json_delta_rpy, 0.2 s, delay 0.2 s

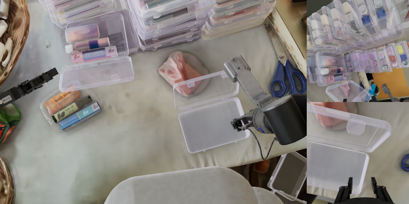R 237 -209 63, 16 5 -99, 30 -95 0, 38. L 374 214 210, 41 -87 -29, -17 -38 91, 52. Camera 108 35 1142, 18 -3 -98, -17 -99 0

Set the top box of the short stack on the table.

{"right": {"position": {"x": 2.1, "y": 6.8, "z": 4.4}, "rotation": {"roll": 0.4, "pitch": -0.6, "yaw": 8.4}, "grip": 0.76}, "left": {"position": {"x": 10.0, "y": -3.3, "z": -7.0}, "rotation": {"roll": 8.1, "pitch": -0.6, "yaw": 1.6}, "grip": 0.24}}
